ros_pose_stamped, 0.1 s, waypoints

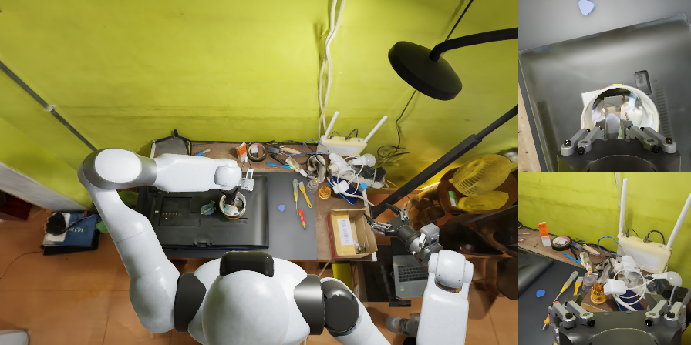R 301 -435 277, 75 33 -58, 41 -91 2, 90. L 379 84 116, 1 0 -100, -98 18 -1, 21. Camera 8 -16 1235, 41 -1 -91, 1 -100 1
right_pose: {position: {x: 0.3010, y: -0.4352, z: 0.2774}, orientation: {x: -0.867, y: -0.192, z: -0.451, w: 0.090}}
right_gripper: {position: 0.0898}
left_pose: {position: {x: 0.3788, y: 0.0845, z: 0.1157}, orientation: {x: -0.640, y: 0.768, z: -0.004, w: 0.002}}
left_gripper: {position: 0.0211}

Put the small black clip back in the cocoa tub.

left_pose: {position: {x: 0.3773, y: 0.0867, z: 0.1005}, orientation: {x: -0.640, y: 0.768, z: 0.000, w: 0.001}}
left_gripper: {position: 0.0149}
